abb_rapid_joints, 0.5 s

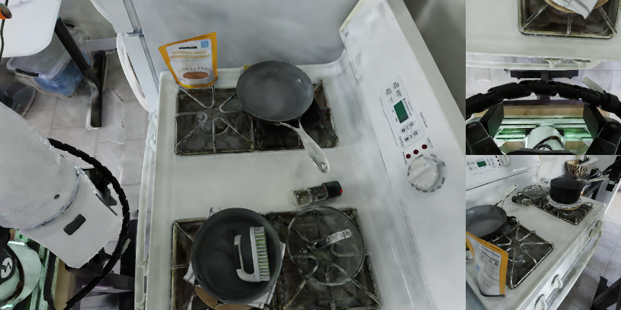R joints 1 -35 0 -144 0 109 1, 364 3 195, -1 1 -100, 0 -100 -1, 88. Camera 557 -130 687, 6 45 -89, 99 -12 0
MoveAbsJ [0.6,-35.1,-0.2,-144.3,-0.3,109.3,0.6], vmax, fine, tool0;
g_MoveTo 87.8;

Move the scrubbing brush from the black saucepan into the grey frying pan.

MoveAbsJ [-3.0,-29.2,4.1,-140.3,-1.4,113.5,18.3], vmax, fine, tool0;
g_MoveTo 34.1;
